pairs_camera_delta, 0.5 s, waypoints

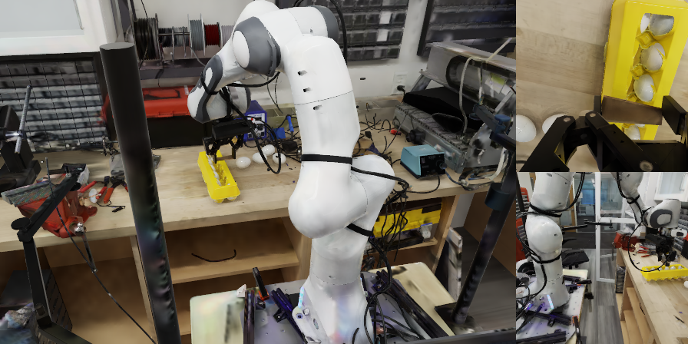R -118 -47 1351, -1 80 60, -92 23 -33, 66. Camera 772, 0 -86 -51

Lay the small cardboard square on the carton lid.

position x=-21 y=+6 z=+19 rotation rx=+2.1 ry=-2.3 rz=-1.8 grip=-41
